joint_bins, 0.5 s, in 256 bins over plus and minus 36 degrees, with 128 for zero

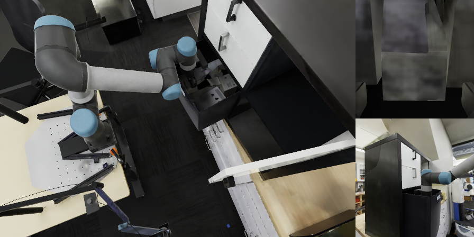R joints -190 -81 110 -124 -89 -12, 543 50 194, 8 1 -100, 4 -100 -1, 85. Camera 275 -468 1231, 12 31 -94, 93 -38 -1

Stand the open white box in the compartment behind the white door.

129 138 131 115 128 129 254
